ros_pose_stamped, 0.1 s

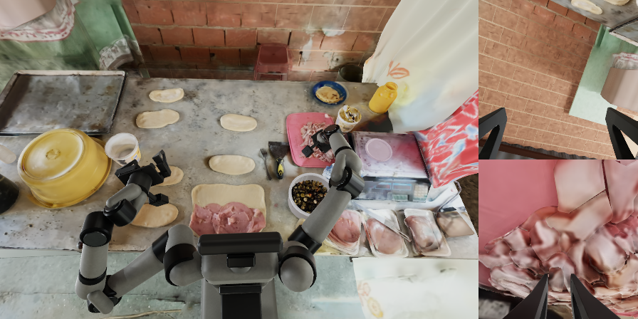R 546 -436 39, 15 -28 -95, 88 47 0, 19. L 275 255 445, 94 -1 -34, -11 94 -33, 89. Camera -133 16 1102, 51 -3 -86, -5 -100 1
right_pose: {position: {x: 0.5464, y: -0.4361, z: 0.0392}, orientation: {x: 0.509, y: 0.846, z: -0.083, w: 0.136}}
right_gripper: {position: 0.0193}
left_pose: {position: {x: 0.2750, y: 0.2548, z: 0.4446}, orientation: {x: -0.140, y: 0.807, z: -0.104, w: 0.564}}
left_gripper: {position: 0.0887}

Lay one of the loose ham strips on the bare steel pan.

right_pose: {position: {x: 0.5464, y: -0.4359, z: 0.0391}, orientation: {x: 0.510, y: 0.845, z: -0.083, w: 0.137}}
right_gripper: {position: 0.0139}
